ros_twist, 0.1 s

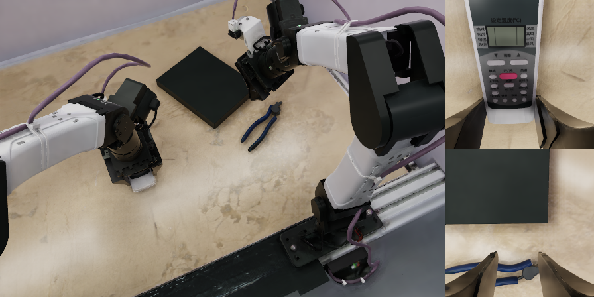R 347 -321 71, 55 23 -81, 39 -92 1, 44. L 278 -2 19, 26 -2 -96, -2 -100 2, 54. Camera -133 -23 731, 48 -20 -86, -41 -91 -1

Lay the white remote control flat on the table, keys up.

right_twist: {linear: {x: 0.000, y: 0.000, z: 0.000}, angular: {x: 0.00, y: 0.00, z: 0.00}}
right_gripper: {position: 0.042}
left_twist: {linear: {x: 0.001, y: -0.002, z: 0.007}, angular: {x: 0.00, y: 0.00, z: 0.00}}
left_gripper: {position: 0.043}
